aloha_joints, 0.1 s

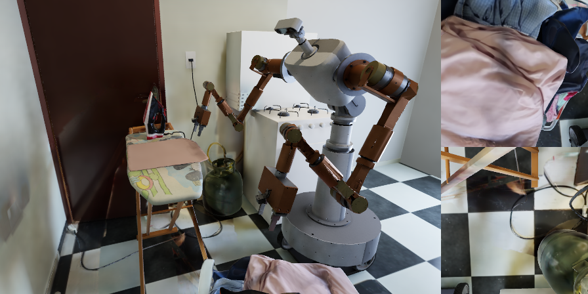R joints 158 -68 -63 -116 15 126 -4, 430 -468 23, 30 -3 -95, 0 -100 3, 84. L joints 18 79 -88 -111 -7 121 -13, 454 433 -9, 26 -1 -97, -13 -99 -2, 84. Camera 849 1082 507, -32 -88 -34, -94 35 0
[0.315, 1.387, -1.539, -1.939, -0.126, 2.118, -0.231, 1.00, 2.756, -1.181, -1.107, -2.028, 0.253, 2.198, -0.063, 1.00]

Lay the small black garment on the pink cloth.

[0.303, 1.407, -1.409, -1.740, -0.181, 1.983, -0.108, 1.00, 2.756, -1.181, -1.107, -2.028, 0.253, 2.198, -0.063, 1.00]
